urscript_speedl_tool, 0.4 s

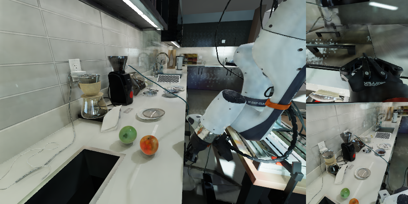R 146 435 445, -29 93 23, -30 14 -94, 0. Camera 340, 0 35 94, 100 0 0

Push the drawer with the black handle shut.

speedl(in_tool([-0.002, 0.001, 0.001, 0.01, 0.00, 0.00]), a=5)
rq_move(255)
